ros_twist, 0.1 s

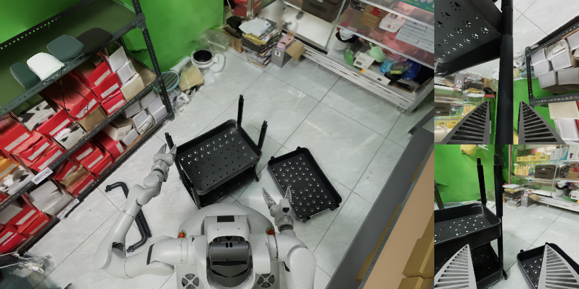R 338 -267 529, 93 -1 -38, -2 -100 0, 119. L 594 294 581, 89 -10 -44, 11 99 0, 46. Camera -138 21 1786, 52 1 -85, -3 -100 -3

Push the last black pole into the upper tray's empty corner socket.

right_twist: {linear: {x: 0.000, y: 0.000, z: 0.000}, angular: {x: 0.00, y: 0.00, z: 0.00}}
right_gripper: {position: 0.119}
left_twist: {linear: {x: -0.015, y: -0.008, z: -0.009}, angular: {x: 0.00, y: 0.00, z: 0.00}}
left_gripper: {position: 0.048}
